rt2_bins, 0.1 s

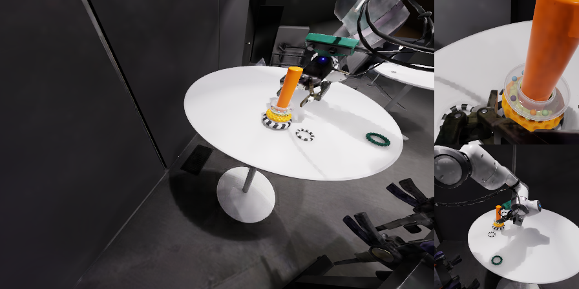R 647 77 87, -16 83 -54, 99 17 -2, 88. Camera 352 496 329, 62 -30 -73, -43 -90 1

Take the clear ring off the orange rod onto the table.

0 128 131 126 128 128 128 0
